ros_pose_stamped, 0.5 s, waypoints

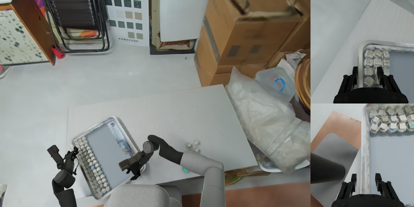R 219 106 83, -44 49 -75, 81 58 -11, 38. L 358 474 91, 72 29 -64, 55 -80 26, 39. Camera 52 -44 1221, 50 1 -87, 2 -100 0
right_pose: {position: {x: 0.2193, y: 0.1061, z: 0.0830}, orientation: {x: -0.446, y: -0.823, z: -0.116, w: 0.333}}
right_gripper: {position: 0.0384}
left_pose: {position: {x: 0.3576, y: 0.4740, z: 0.0911}, orientation: {x: -0.846, y: -0.319, z: -0.426, w: 0.009}}
left_gripper: {position: 0.0387}

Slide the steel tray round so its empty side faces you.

right_pose: {position: {x: 0.2107, y: 0.1089, z: 0.0667}, orientation: {x: -0.447, y: -0.823, z: -0.117, w: 0.332}}
right_gripper: {position: 0.0376}
left_pose: {position: {x: 0.3490, y: 0.4814, z: 0.0775}, orientation: {x: -0.846, y: -0.319, z: -0.427, w: 0.011}}
left_gripper: {position: 0.0383}
